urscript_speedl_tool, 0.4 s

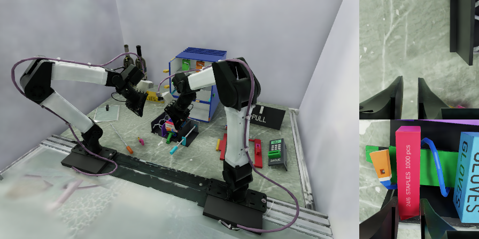R -12 546 728, -42 89 21, 46 1 89, 15. L -195 523 800, 32 82 47, 82 0 -57, 11. Camera 627, 0 58 82, 100 0 0

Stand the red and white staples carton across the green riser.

speedl(in_tool([0.004, 0.001, -0.001, 0.00, 0.01, 0.00]), a=5) # right
rq_move(255) # right
speedl(in_tool([0.000, 0.000, 0.000, 0.00, 0.00, 0.00]), a=5) # left
rq_move(224) # left
